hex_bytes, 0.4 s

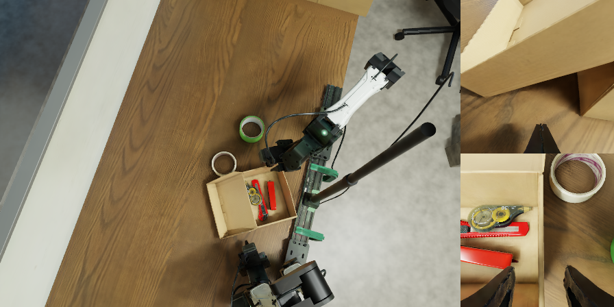R 142 1186 257, -54 83 -14, -26 0 96, 36. L 62 1282 -2, -25 47 84, 93 -11 34, 0. Camera 1322, 0 97 24, 100 0 0

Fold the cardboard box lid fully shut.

7F88048098037FC7F99C57C788283A7D8828818FFF
